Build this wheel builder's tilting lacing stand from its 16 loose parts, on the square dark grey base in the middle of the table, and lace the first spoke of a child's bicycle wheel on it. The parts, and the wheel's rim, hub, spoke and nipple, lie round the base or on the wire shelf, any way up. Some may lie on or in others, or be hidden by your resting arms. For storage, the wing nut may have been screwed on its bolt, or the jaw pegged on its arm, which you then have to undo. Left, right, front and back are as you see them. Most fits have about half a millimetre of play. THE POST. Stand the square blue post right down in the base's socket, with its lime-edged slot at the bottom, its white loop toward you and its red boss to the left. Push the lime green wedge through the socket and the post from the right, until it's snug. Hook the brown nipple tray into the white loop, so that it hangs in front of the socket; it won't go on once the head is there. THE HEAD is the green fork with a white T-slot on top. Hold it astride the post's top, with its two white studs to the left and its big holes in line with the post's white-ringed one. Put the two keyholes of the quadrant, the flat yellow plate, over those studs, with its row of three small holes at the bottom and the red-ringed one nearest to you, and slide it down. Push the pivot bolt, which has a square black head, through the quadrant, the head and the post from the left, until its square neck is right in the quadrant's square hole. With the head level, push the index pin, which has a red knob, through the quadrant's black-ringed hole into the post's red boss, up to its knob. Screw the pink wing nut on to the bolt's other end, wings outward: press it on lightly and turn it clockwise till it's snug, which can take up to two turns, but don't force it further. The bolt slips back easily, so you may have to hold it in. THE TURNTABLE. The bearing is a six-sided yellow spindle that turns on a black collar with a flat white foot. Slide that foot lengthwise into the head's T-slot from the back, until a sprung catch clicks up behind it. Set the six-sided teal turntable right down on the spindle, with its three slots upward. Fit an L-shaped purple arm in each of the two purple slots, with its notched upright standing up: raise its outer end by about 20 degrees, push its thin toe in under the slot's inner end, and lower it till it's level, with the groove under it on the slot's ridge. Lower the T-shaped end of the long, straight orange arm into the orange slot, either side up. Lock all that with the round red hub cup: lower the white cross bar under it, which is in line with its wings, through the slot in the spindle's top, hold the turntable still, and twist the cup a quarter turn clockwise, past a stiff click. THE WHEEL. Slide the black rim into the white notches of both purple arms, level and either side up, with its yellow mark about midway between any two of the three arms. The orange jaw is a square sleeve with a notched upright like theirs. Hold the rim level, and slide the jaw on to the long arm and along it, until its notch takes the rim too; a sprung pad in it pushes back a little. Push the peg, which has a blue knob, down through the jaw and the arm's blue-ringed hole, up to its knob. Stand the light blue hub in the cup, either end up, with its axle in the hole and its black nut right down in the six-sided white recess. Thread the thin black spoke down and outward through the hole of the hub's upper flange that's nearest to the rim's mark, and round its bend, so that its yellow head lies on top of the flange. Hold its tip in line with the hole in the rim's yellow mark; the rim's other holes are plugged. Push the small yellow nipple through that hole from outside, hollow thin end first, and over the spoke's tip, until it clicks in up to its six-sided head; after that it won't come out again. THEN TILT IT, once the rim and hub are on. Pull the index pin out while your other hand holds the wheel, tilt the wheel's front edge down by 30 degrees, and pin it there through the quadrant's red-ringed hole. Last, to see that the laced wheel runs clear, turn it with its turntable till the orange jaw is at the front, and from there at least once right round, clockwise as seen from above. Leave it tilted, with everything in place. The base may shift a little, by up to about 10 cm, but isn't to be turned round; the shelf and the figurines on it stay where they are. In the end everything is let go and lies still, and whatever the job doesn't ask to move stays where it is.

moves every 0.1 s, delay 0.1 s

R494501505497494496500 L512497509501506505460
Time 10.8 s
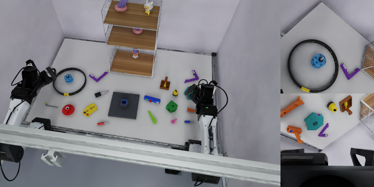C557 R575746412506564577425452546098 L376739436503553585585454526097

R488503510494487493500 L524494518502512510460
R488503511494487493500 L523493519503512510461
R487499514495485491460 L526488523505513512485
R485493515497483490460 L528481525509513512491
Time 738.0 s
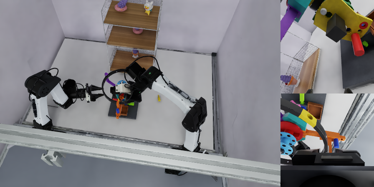C557 R481739394449586498511504401029 L447777432597516518498580440034

R501502500 L510507487503507498500
L510506488502506499500
L510508487501506499500
L509508489501505500500
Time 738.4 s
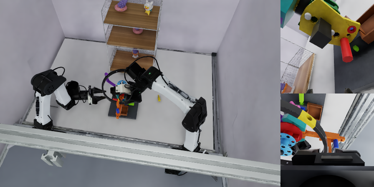C557 R482739394450586498511504401029 L451780429598515513495581441034

L507508490500504500500
L506508491500504500500
L506508491500503500500
L505508492
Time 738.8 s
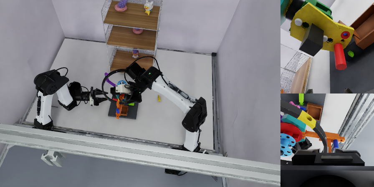C557 R482739394450586498511504401029 L453782428598515510493581442034

L503506492
L501504495
L500502497
L500503497
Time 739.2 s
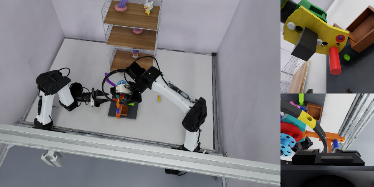C557 R482739394450586498511504401030 L454783426598515508492581442034

L500503497
L499503497
L499503497
L499502498
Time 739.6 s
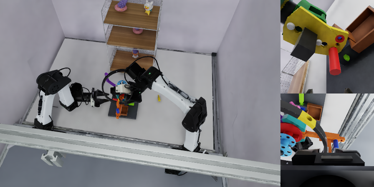C557 R482739394450586498511504401030 L454783426599515508492581442034

L499502497
L499502498
L499503498
L498503498
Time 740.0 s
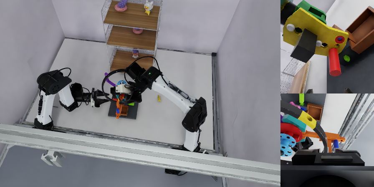C557 R482739394450587498511504401030 L455783426599515508493582443034

L498503498
L499502499
hold
hold
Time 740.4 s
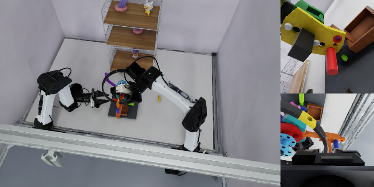C557 R482739394450586498510504401030 L454784425598515508492581442034

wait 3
R496505501 L508500499
R494508501 L514500498500499499500
R492511501501500501500 L519500498
R491511501 L519499501
R491509500 L514495506500497498500
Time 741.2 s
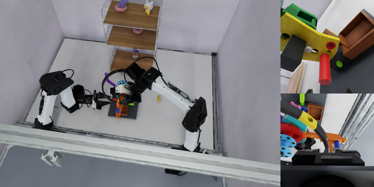C557 R481741395450586499510505401030 L458785423598516507491581442034

R492505500 L511494506500497498500
R492505499 L510495504500498498500
R493507497 L512495502
R494507496499500499500 L512496502
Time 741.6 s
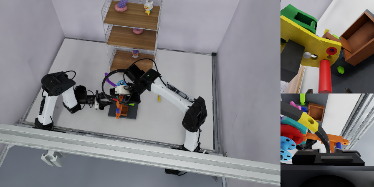C557 R480744395449586500510506401030 L460785423598516508492581442034

R494507496 L512496502
R495505496 L509495503
R496505497 L506495504
R496504498 L504494505
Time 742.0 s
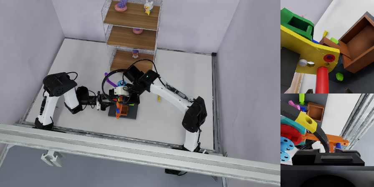C557 R479745395449586500510506401030 L463786422598516508491581442034

R497504498 L504494505
R497504498 L504494505
R497504497 L504494505
R497504498 L503495504
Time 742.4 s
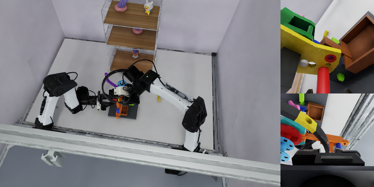C557 R479745395449586500510506401030 L463785423598516509492581442034

R498504498 L502497502
R499503500
R499503501
R499503501
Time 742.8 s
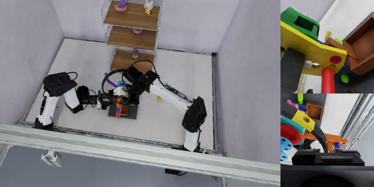C557 R479745394449586499510505401030 L464785423598515509493581442034

R499503501
R499502501
hold
hold
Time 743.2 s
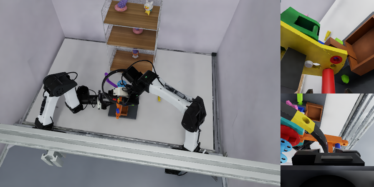C557 R478746394450587499510505401030 L464785423598515509493581442034

hold
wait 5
R500499500500500500471 L500500500500501499466
R500498500500500500471 L500500500500501499466
R500499500500500500484 L500500500500501499482
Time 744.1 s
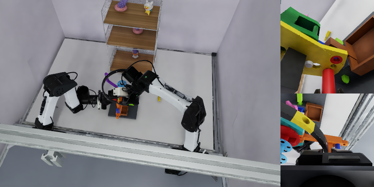C557 R478746394450586499511505401013 L464784423599515509493581442016

R503499499500501500493 L499500500500500499486
R503498499500501500493 L499500500500500500486
R503498499500501500493 L500500500500501500486
R503498499
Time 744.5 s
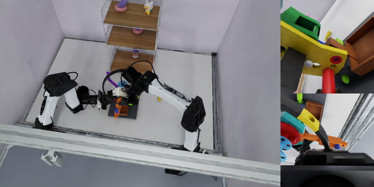C557 R477746394449586499511505401009 L464784423599514509494581442015

R503498499
R503499499
R503499499
R503499499
R503499499
R503499499
R502499499
R502499499
R502499499
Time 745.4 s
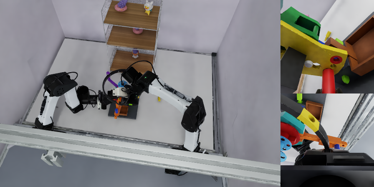C557 R477746394449586499511505401009 L464784423599514509493581442014

R502499499
R502499499 L495499499
R501499499 L490499498501501499490
R501499499 L485499499
L480499500
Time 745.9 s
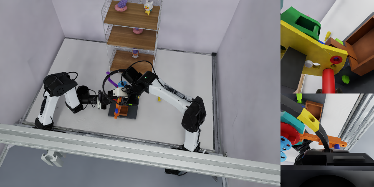C557 R477746394449586499511505401009 L464784423599514508493581442014

L477500500
L475500500501500500490
L474500500
L473500500
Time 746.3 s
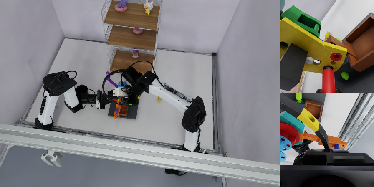C557 R477746394449586499511505401009 L462784424599514507492581442014

L478500500
L483500499
L485500499501498501490
L488499499
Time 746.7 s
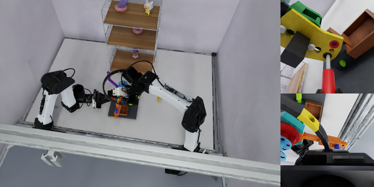C557 R477746394449586499510505401009 L457785425599514506492580441014

L491498499
L493497499502498500490
L493497500502497500490
L493497500502497500490
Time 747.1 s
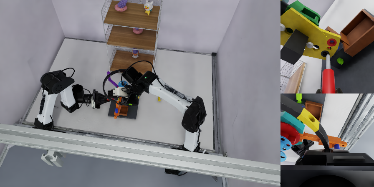C557 R477746394449586499510505401009 L456785424599514506492580440014

L493497500502497500490
L494496502502497500490
L496496503503497499490
L498497504502498499490
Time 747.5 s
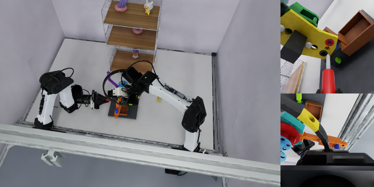C557 R478746394449586499510505401009 L454785423599515506492580441014

L499499502
hold
hold
hold
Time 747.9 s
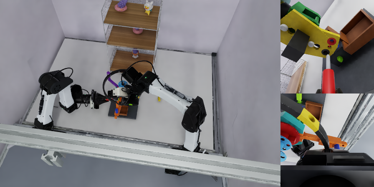C557 R478746394449586499510505401009 L454785424599515507492581441014

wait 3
R497502502507501500493
R495505503514503500493
R495509499518503499493
R496511499520504499493
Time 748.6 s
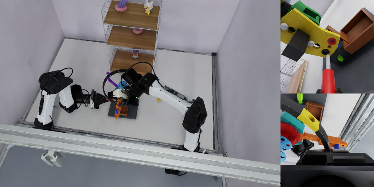C557 R478748392450587504512512401009 L454785424599515507492581441014

R495511500519505500493
R495511501519505501493
R495511501518505501493
R495512501518505501493
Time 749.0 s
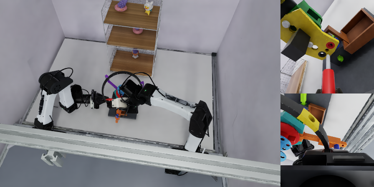C557 R478753388452586518514527405009 L454785424599515507492581441014

R495513501517506501493
R496512502516506501493
R496509504513506501493
R496507504511506502493
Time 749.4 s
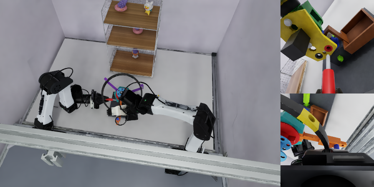C557 R477757386454584529515539409009 L454785424599515507492581441014

R497506504509505502493
R498506504508505502493
R498506503507505501493
R498507502507504501493
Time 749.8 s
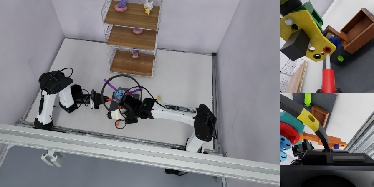C557 R477759385454582533515544411009 L454785424599515508492581441014

R498508502506504501493
R498506503505504501493
R498504503504504501493
R498503504503504501493
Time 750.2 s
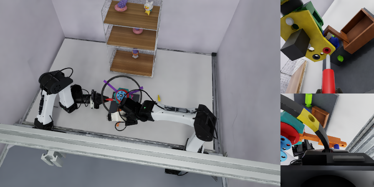C557 R477761384455581536515547413009 L454785424599515508492581441014

R498503504503504501493
R499503504503504502493
R498503504503504502493
R499503504502504502493
R498502504502504501493
